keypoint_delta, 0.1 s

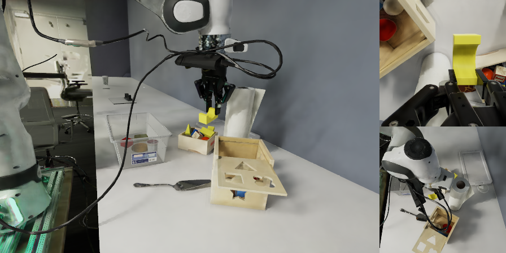R 82 138 611, 8 98 15, -75 -4 66, 30. Camera 351, 1 31 95, 100 -4 0

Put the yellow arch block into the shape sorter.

R531501460469501517513503477
